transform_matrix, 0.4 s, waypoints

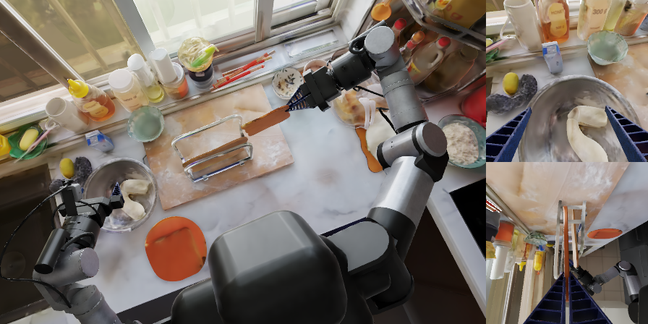R 419 -273 235, 4 80 -60, -100 0 -5, 6. L 435 323 164, 77 -22 -60, -25 -97 2, 103. Camera 132 -9 1065, 22 -10 -97, -39 -92 0
right matrix: 0.040 -0.999 0.036 0.419 -0.605 0.005 0.796 -0.273 -0.795 -0.054 -0.604 0.235; gripper: 0.006
left matrix: 0.586 -0.253 0.770 0.435 -0.134 -0.967 -0.216 0.323 0.799 0.024 -0.601 0.164; gripper: 0.103

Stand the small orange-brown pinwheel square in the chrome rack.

right matrix: 0.053 -0.998 0.017 0.421 -0.387 -0.005 0.922 -0.130 -0.920 -0.056 -0.387 0.175; gripper: 0.000
